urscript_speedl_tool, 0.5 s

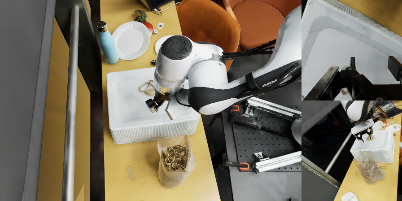R 45 763 372, -5 100 6, -80 -1 -60, 58. Camera 1009, 0 89 45, 100 0 0

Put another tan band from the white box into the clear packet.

speedl(in_tool([-0.116, -0.034, 0.047, 0.03, 0.05, 0.43]), a=5)
rq_move(89)
